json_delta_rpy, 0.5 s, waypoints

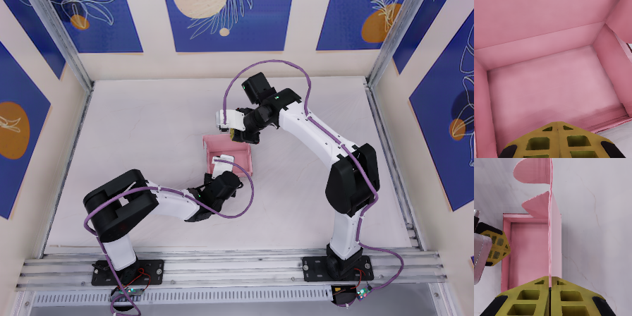R 359 -7 182, 16 55 -82, 97 5 22, 1. L 305 21 50, 84 -19 -51, -22 -97 -1, 0. Camera -179 -11 955, 51 -1 -86, -2 -100 0

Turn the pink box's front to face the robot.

{"right": {"position": {"x": 27.1, "y": 2.3, "z": -8.7}, "rotation": {"roll": -0.8, "pitch": 6.5, "yaw": 0.2}, "grip": 0.00}, "left": {"position": {"x": -0.3, "y": 0.0, "z": -1.4}, "rotation": {"roll": 0.2, "pitch": 0.1, "yaw": 0.0}}}
